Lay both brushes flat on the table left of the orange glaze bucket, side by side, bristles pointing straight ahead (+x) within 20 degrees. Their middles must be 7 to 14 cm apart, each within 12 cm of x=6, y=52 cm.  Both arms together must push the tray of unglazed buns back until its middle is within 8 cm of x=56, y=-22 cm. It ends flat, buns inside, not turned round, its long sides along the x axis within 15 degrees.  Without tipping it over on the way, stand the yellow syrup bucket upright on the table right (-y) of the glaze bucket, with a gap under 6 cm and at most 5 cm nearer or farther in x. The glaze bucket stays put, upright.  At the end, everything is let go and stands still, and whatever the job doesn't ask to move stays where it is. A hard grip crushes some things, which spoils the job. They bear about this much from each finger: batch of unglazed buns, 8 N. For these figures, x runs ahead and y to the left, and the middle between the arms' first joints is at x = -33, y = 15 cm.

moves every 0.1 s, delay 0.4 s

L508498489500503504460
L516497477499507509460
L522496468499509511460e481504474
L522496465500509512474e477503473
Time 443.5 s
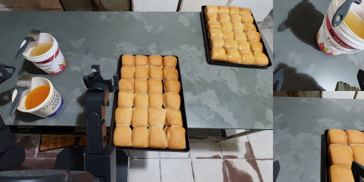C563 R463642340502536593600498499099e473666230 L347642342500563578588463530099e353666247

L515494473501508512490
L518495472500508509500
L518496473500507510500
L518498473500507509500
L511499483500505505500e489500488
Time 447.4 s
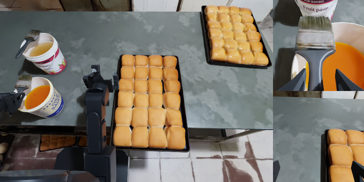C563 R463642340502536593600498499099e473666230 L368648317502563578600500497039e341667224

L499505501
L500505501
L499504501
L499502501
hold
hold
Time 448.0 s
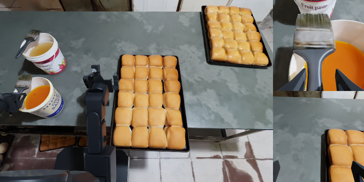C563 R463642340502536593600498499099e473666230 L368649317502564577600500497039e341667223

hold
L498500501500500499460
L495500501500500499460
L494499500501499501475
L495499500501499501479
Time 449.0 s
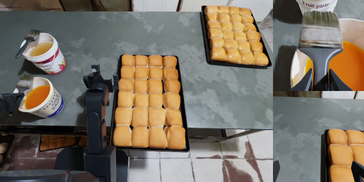C563 R463642340502536593600498499099e473666230 L366650317503566575600499497022e338666225

L470494510501499503490
L474499513
L473505515
L461510517
L471507511500499502490
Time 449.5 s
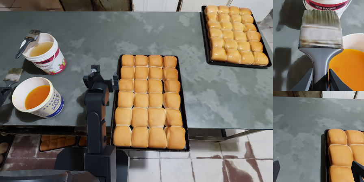C563 R463642340502536593600498499099e473666230 L353642323505565576600498495022e327664232

L479516508e479491491
L483524508e482492486
L478535506498500502490
L484528502497500501490
L488527502
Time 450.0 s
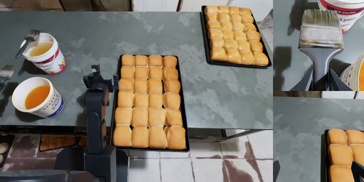C563 R463642340502536593600498499099e473666230 L342646330505562578600499495022e317660231

L491529504
L489540502
L491532499497500500490
L491530500
L491530503
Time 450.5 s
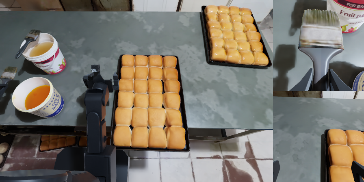C563 R463642340502536593600498499099e473666230 L337658333505562578600499494022e313658226

L490538501
L492532499
L496526499
L499521501
L500521499
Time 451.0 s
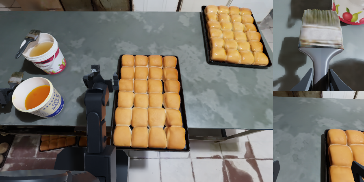C563 R463642340502536593600498499099e473666230 L332675334505563577600499495022e313658223

L502520498
L504516498
L504513499
L504510499
L505510499
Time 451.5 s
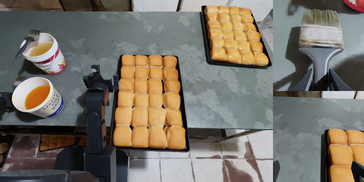C563 R463642340502536593600498499099e473666230 L330683335504563577600499495022e313658222

L505510499
L506510499
L506508498
L506505499
L507503499
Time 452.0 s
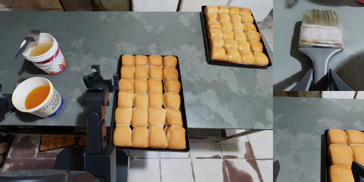C563 R463642340502536593600498499099e473666230 L329687335504564577600500495022e313658221

L507502499
L507501499
L507501499
L506501499
L504500500
